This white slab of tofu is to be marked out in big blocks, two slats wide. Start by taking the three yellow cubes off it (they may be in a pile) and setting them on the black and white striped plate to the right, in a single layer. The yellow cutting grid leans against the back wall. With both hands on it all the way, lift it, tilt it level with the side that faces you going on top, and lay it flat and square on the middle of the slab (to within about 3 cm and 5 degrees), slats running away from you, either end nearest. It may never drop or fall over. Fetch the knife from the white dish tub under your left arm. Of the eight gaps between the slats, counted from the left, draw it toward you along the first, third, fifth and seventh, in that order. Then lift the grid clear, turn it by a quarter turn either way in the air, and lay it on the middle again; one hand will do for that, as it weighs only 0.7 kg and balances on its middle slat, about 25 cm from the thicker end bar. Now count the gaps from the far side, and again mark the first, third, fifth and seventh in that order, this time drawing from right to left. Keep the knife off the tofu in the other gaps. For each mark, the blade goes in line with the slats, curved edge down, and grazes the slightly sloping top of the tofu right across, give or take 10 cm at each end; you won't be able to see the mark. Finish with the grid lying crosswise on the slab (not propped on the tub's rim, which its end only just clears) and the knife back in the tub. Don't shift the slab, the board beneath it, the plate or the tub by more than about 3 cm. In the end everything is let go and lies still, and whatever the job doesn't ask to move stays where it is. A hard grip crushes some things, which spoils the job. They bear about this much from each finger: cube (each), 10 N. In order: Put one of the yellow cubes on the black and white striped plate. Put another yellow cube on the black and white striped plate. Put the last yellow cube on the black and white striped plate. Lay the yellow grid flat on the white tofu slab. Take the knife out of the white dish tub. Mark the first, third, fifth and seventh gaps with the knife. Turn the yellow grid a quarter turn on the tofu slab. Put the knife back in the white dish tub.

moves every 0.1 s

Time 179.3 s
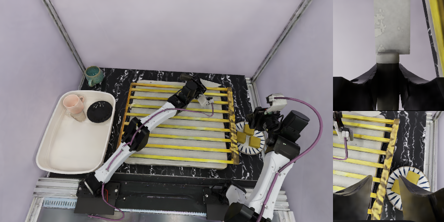C560 R596672348489543590599500512044 L546703421557525578469595492031

L499513501
L499505501
L499504501
L499504501
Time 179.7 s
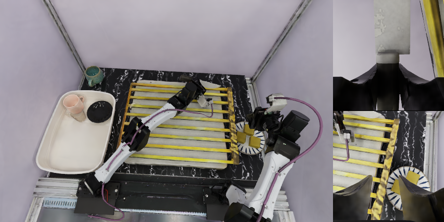C560 R596672348489543590599500512044 L546705421557525578470595492031

L498503501
L498504500
L498505500
L498503500
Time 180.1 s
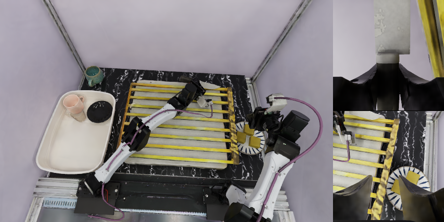C560 R596672348489543590599500512044 L546707421557525578469595492031

L499497501
L500492501
L500493500
L500494500
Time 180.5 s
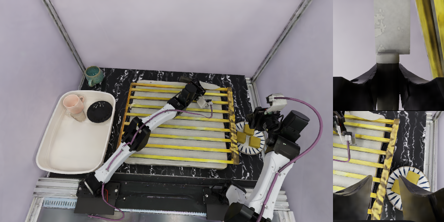C560 R596672348489543590599500512044 L546707421557525578470595492031

L500494500
L500495500
L500495500
L500495500
L500495500
L500495500
L501496500
L500495500
L500495500
L500496500
L501496499
L501501500
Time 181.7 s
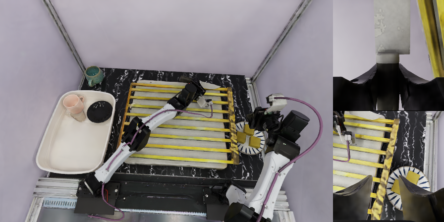C560 R596672348489543590599500512044 L546707421557524578470595492031

L500506500
L500513500
L500519500
L500526500
L500534500
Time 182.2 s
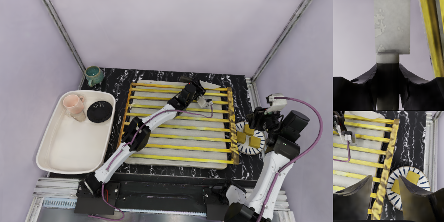C560 R596671348489543590599500512044 L546706421558522579471596494031

L500536500
L500536500
L500536500498500502490
L500537500497500503490
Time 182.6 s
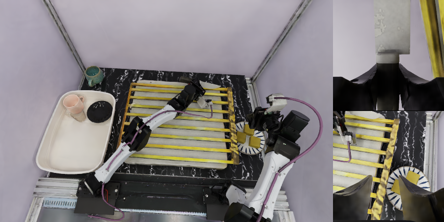C560 R596671348489543590599500512044 L546707421558520579473596495031

L500537500496500503490
L500537500496500504490
L499537500496500504490
L500537500496500504490
L499536500496500504490
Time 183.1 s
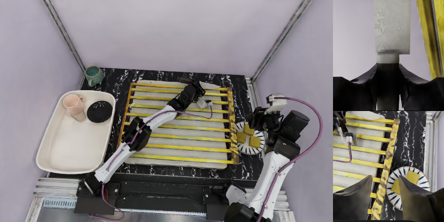C560 R596671348489543590599500512044 L546710421558521579472596495031

L500531499496500503490
L499519499498500502490
L500503499
L500503499
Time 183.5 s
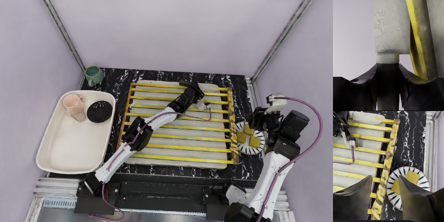C560 R596671348489543590599500512044 L546715421557523579472596493031

L500503499
L500503499
L497505500
L495507500
L492509500
L491510499498500502490
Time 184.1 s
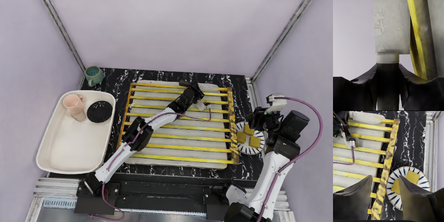C560 R596671348489543590599500512044 L546715421558519579474596495031

L489512499496500504490
L486514500496500505490
L484515500495500506490
L481515501495500506490
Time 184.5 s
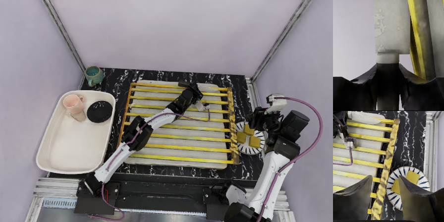C560 R596671348489543590599500512044 L545715420559518579476597496031

L480515502495500506490
L478515503495499506490
L476515504495499507490
L474515505496498507490
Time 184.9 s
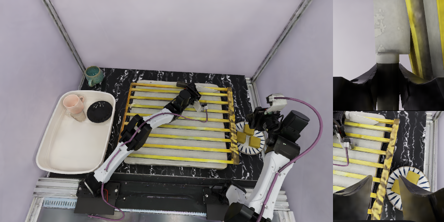C560 R596671348489543590599500512044 L542716419560519578476597495031

L472515506496498507490
L471514506496498507490
L469514507496498508490
L468515507496498508490
